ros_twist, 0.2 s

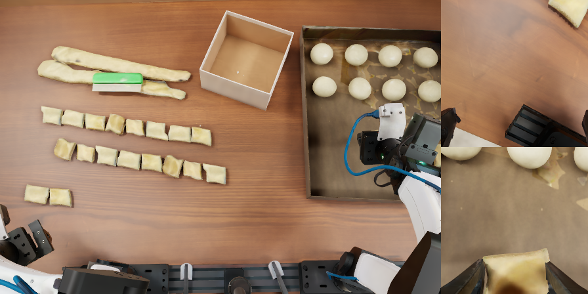R 313 -331 74, 60 3 -80, 4 -100 -1, 44. L 67 433 128, 17 8 -98, 50 -87 1, 94. Camera 38 27 919, 29 0 -96, -2 -100 -1

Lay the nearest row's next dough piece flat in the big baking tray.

right_twist: {linear: {x: 0.032, y: -0.149, z: -0.030}, angular: {x: 0.00, y: -0.03, z: -0.19}}
right_gripper: {position: 0.042}
left_twist: {linear: {x: 0.000, y: 0.000, z: 0.000}, angular: {x: 0.00, y: 0.00, z: 0.00}}
left_gripper: {position: 0.094}
